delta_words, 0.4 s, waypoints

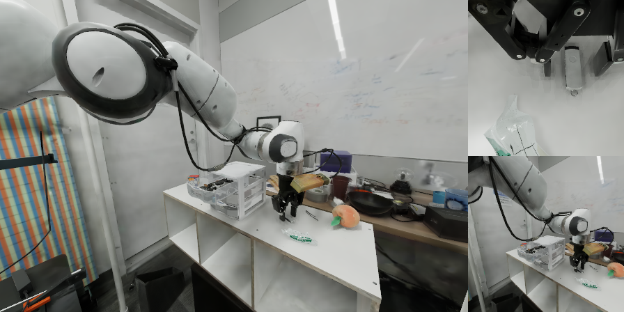R 191 336 520, 0 100 0, 90 0 44, 53. Camera 351, -1 19 98, 100 3 0

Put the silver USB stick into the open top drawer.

R tipaway 0 close 44
